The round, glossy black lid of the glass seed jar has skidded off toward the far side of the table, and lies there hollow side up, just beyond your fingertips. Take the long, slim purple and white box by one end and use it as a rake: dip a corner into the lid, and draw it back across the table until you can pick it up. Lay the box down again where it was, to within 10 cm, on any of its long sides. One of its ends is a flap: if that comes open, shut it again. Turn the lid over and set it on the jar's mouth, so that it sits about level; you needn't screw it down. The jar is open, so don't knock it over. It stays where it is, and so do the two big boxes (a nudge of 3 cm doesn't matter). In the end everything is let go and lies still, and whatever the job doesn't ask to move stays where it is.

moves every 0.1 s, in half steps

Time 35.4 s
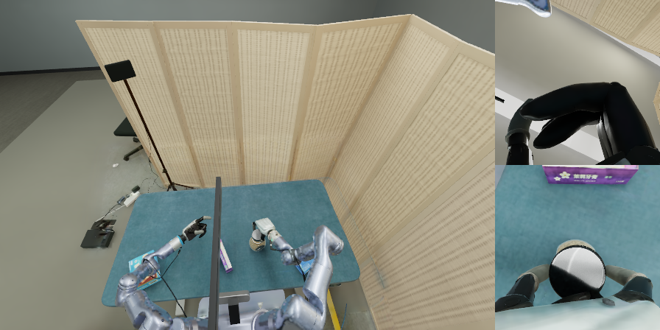C547 R512777370467593486456498590062e574685320 L442752373576435503525534590089e385716293

R502512498499500494490 L496500500
R502512498499500494490 L492500499
R502510498 L494500499
R502506498
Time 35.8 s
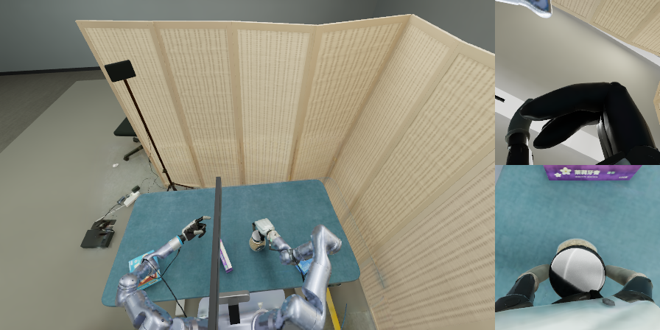C547 R512778370469594485456500590062e573685321 L441752373576435504525534590089e385716293

R502504498
R502502498
R502502498
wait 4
R500508496
R501514494
R501518494
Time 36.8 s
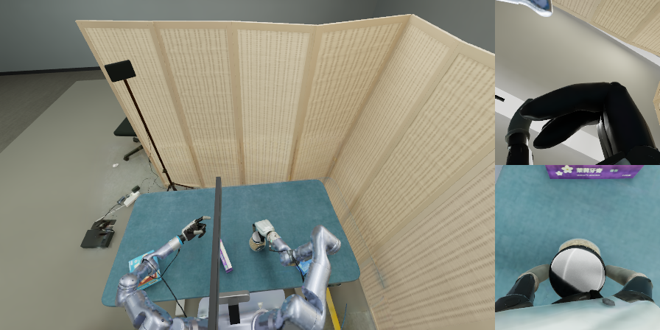C547 R512780369469594485456500590062e573687321 L441752373576435504525535590089e385716293

R502516500
R502516500
R500512500
R498512498
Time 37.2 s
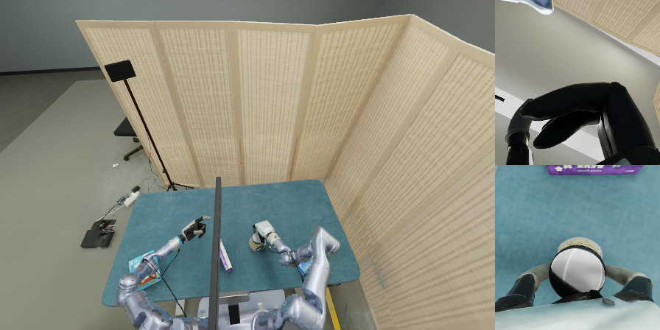C547 R512783369470594485456500590062e573689322 L441752373576435504525535590089e385716293

R500512500
R500512498
R500508498
hold
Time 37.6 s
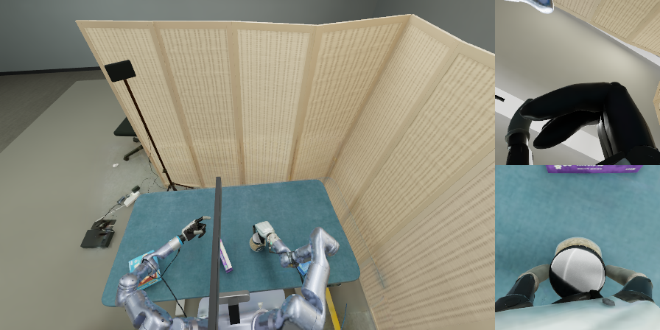C547 R512784369470594485456500590062e573691322 L441752373576435504525535590089e385716293

hold
hold
R500500500500500500534
R500500500500500500534
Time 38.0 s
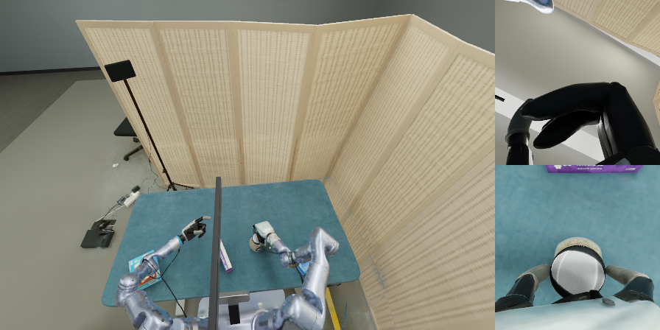C547 R512784369470594485456500590067e573691322 L441752373576435504525535590089e385716293

R500498500500500500520
R500494500500500500505
R500486500
R500478500
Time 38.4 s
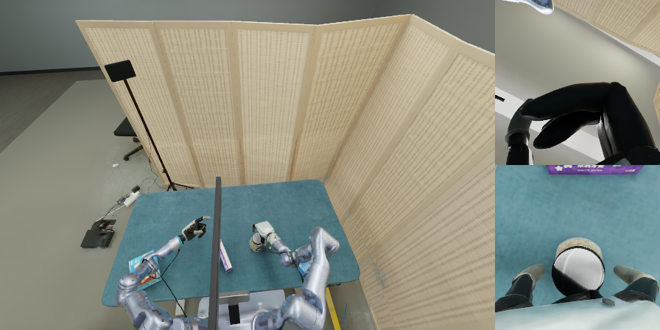C547 R512783368470594485456500590085e573688321 L441752373576435504525535590089e385716293

R516450503
R532426507
R555410515
R565408510
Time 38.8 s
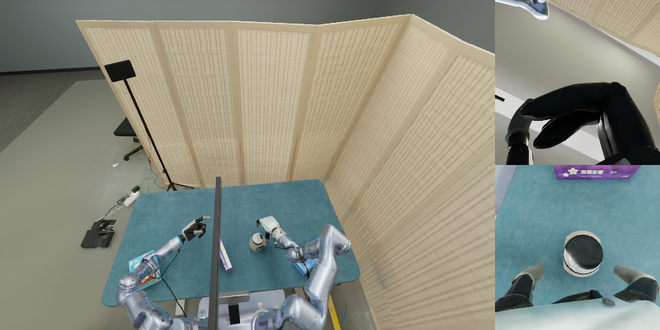C547 R520769369469594484456500590085e578675317 L441752373576435504525535590089e385716293

R555430509
R534456505
R510482499
R504492500
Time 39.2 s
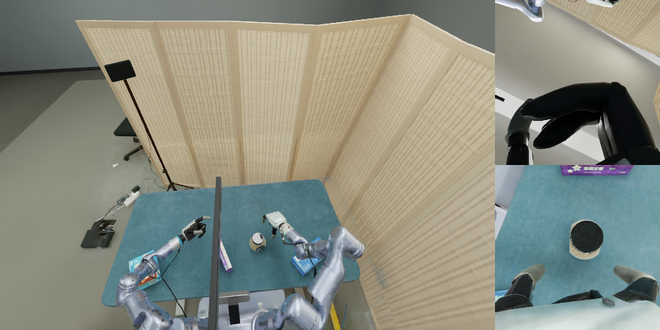C547 R526761370470594485456500590085e581666310 L441752373576435504525535590089e385716293

hold
hold
hold
hold
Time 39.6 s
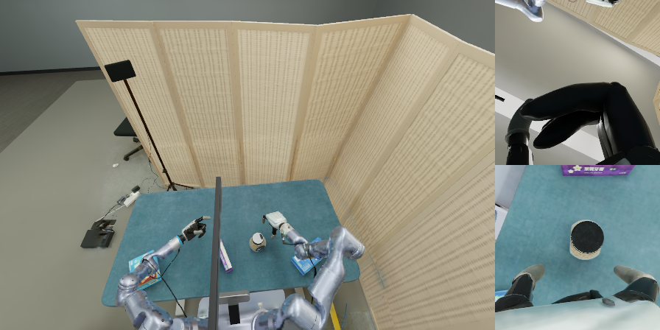C547 R526761370470594485456500590085e582666310 L441752373576435504525535590089e385716293

hold
hold
hold
hold
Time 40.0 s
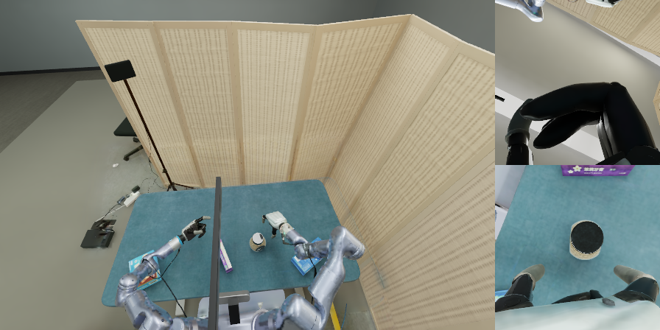C547 R526761370470594485456500590085e582666310 L441752373576435504525535590089e385716293

hold
hold
hold
hold
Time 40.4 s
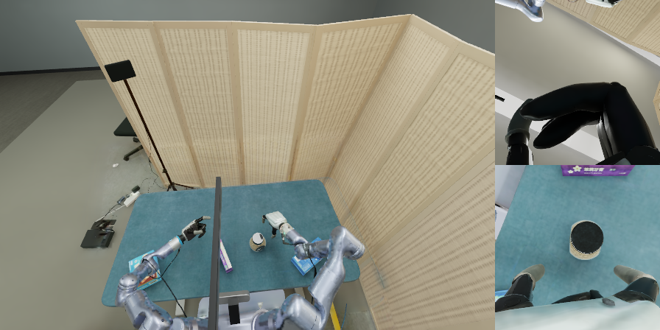C547 R526761370470594485456500590085e582666310 L441752373576435504525535590089e385716293

done
